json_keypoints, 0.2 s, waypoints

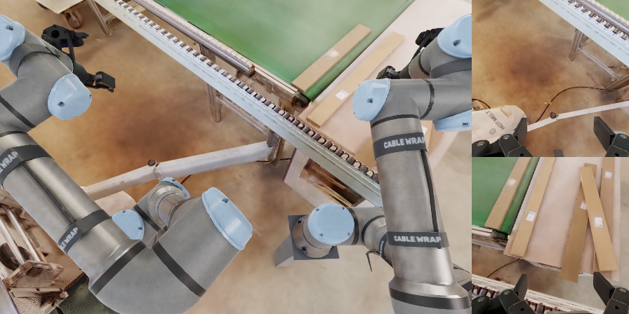R 326 -510 414, 40 -24 -88, -52 -85 0, 87. L 367 368 423, 46 1 -89, 2 -100 0, 88. Camera -166 -24 962, 48 -1 -88, -4 -100 -1
{"right": {"points": [278.1, -480.9, 519.9, 354.1, -464.1, 414.0, 298.4, -555.5, 413.7]}, "left": {"points": [312.0, 367.3, 529.9, 368.0, 314.5, 423.3, 365.7, 422.1, 423.1]}}

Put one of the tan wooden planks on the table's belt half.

{"right": {"points": [267.4, -524.3, 514.5, 345.2, -523.4, 408.6, 272.8, -602.3, 409.0]}}
